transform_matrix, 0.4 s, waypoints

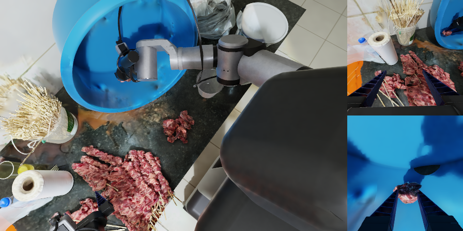R 604 -118 70, 59 5 -81, -28 -92 -26, 48. L 342 329 208, 79 -19 -58, -26 -97 -4, 103. Camera 169 80 874, 18 -21 -96, -79 -62 -1
right matrix: 0.758 -0.282 0.588 0.604 -0.382 -0.923 0.051 -0.118 0.528 -0.263 -0.807 0.070; gripper: 0.048
left matrix: 0.554 -0.256 0.792 0.342 -0.181 -0.966 -0.186 0.329 0.813 -0.041 -0.581 0.208; gripper: 0.103

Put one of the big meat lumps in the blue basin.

right matrix: 0.761 -0.273 0.588 0.603 -0.375 -0.925 0.056 -0.117 0.529 -0.263 -0.807 0.067; gripper: 0.076
